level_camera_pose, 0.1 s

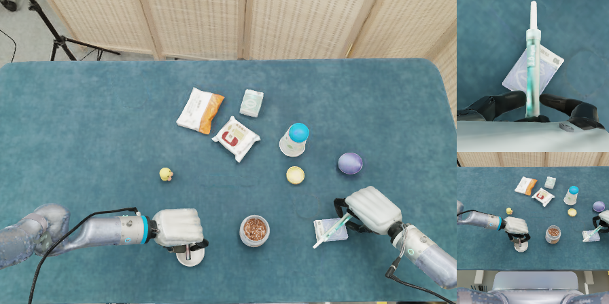R 279 797 144, -32 93 -20, -64 -5 77, 14, tips -7 105 100, -29 121 128, -32 79 85, -47 75 75, -63 69 70. L -99 809 76, 2 93 -37, 100 2 9, 10, tips -2 100 104, 19 116 136, 27 74 102, 42 71 88, 56 65 74. Camera 846, 0 93 37, 100 0 0
R570699286468593480436495577014t500500500i500500500m500500500r500500500l500500500 L475702269502593463600502509010t500500500i500500500m500500500r500500500l500500500

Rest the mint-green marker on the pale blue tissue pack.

R570700286470593477438499579000 L476703269505593463599501515000
